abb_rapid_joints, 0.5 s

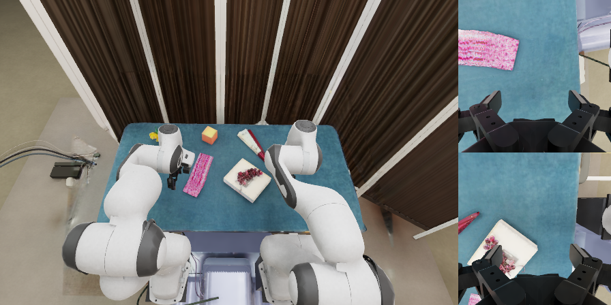R joints -1 -40 0 -154 0 113 44, 327 -256 296, -1 -1 -100, -100 -1 1, 85. L joints -2 -27 -3 -156 1 122 49, 331 230 213, -13 4 -99, -98 15 14, 85. Camera -199 12 1251, 55 -2 -83, 1 -100 3
T_ROB_R: MoveAbsJ [-1.0,-40.4,0.1,-154.4,-0.4,113.1,44.0], vmax, fine, tool0;
T_ROB_R: g_MoveTo 85.0;
T_ROB_L: MoveAbsJ [-2.0,-26.9,-2.9,-156.4,0.9,121.8,48.8], vmax, fine, tool0;
T_ROB_L: g_MoveTo 84.9;

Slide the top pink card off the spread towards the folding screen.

T_ROB_L: MoveAbsJ [-3.6,-7.1,-4.9,-154.7,4.0,133.1,52.2], vmax, fine, tool0;
